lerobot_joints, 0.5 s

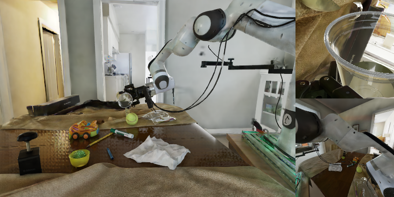R joints -38 58 -5 -77 107 127 -63, 732 -439 111, 94 18 -30, 21 40 89, 77. Camera 405 545 282, 16 -97 -17, -99 -16 0
{"j1.pos": -37.6, "j2.pos": 57.9, "j3.pos": -5.1, "j4.pos": -76.6, "j5.pos": 106.9, "j6.pos": 127.2, "j7.pos": -62.8, "grip.pos": 88}

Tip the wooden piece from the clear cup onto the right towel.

{"j1.pos": -37.1, "j2.pos": 49.2, "j3.pos": -3.0, "j4.pos": -86.3, "j5.pos": 106.7, "j6.pos": 128.9, "j7.pos": -38.6, "grip.pos": 88}
